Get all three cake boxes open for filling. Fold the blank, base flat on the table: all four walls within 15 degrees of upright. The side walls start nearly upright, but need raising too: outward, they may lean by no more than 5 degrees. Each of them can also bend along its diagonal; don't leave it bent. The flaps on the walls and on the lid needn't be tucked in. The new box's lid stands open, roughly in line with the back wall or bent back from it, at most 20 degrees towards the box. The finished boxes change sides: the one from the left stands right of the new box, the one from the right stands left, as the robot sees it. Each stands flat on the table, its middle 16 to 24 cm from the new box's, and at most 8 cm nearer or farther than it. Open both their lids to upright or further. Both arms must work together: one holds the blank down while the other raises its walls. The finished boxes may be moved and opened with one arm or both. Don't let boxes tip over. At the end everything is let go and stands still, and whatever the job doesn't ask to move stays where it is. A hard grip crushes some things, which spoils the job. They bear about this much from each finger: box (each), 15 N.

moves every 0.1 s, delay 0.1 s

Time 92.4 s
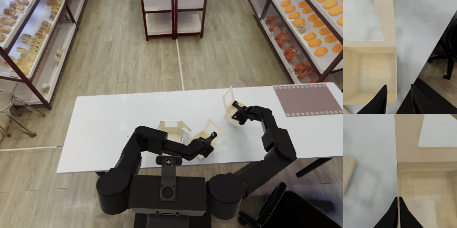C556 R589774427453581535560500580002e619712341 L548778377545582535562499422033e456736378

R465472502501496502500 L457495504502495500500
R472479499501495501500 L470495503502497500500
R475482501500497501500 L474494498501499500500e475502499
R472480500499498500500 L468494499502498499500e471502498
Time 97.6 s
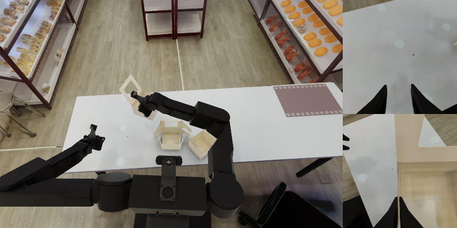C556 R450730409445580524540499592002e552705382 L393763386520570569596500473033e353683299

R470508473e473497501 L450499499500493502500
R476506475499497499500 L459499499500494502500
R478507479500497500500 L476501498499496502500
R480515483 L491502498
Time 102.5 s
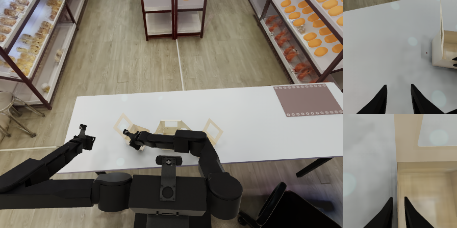C556 R430797394446581523538499593016e530739373 L380763386515570570598500479033e354679296

hold
R501500501500500500517
R501500501500500500517
R501500501500501500510
hold
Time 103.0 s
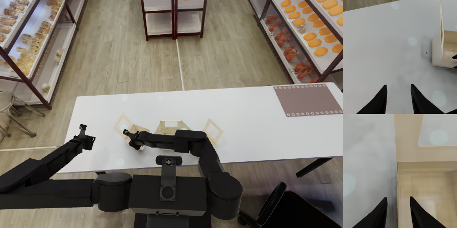C556 R430797394446581523538499593032e530739373 L380763386515570570598500479033e354679296

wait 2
R502488499
R503475499
R503461498
R509454504
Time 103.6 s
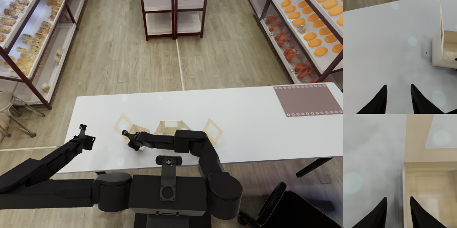C556 R429793391446582521537500593033e531738374 L380763386515570570598500479033e354679296

R517449504
R521446500
R513462500e518491506
R505481502e509498502
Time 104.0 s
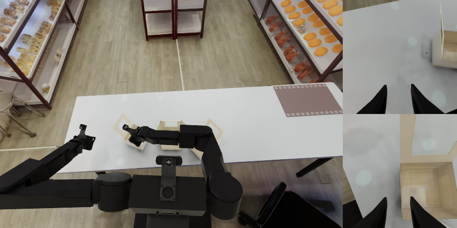C556 R434776390446582522538500593033e537732377 L380763386515570570598500479033e354679296

R502497503
R503502502
R503502503
R503501503
R503501503
R503501502
R503501502
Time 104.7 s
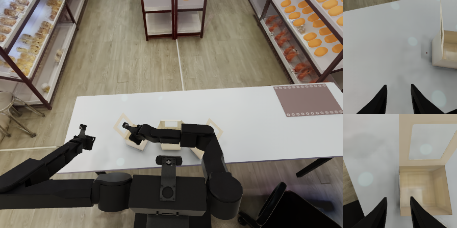C556 R435773391445580523538499593033e538731377 L380763386515570570598500479033e354679296

hold
hold
hold
hold
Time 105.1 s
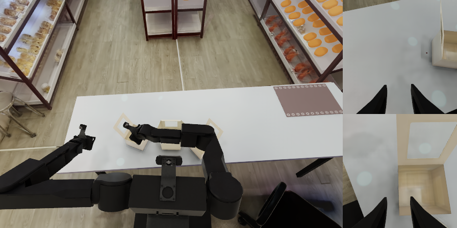C556 R435773391446581523538499592033e539731377 L380763386515570570598500479033e354679296

hold
hold
hold
hold
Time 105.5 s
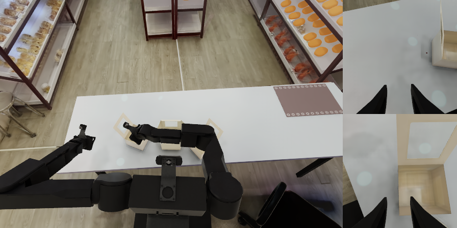C556 R435773391446581523538499592033e539731377 L380763386515570570598500479033e354679296

hold
hold
hold
hold
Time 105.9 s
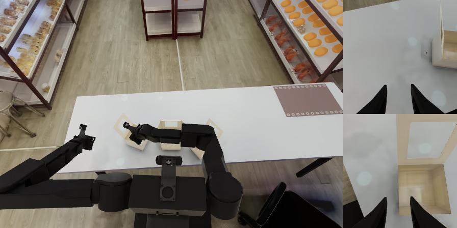C556 R435773391446581523538499592033e539731377 L380763386515570570598500479033e354679296

hold
hold
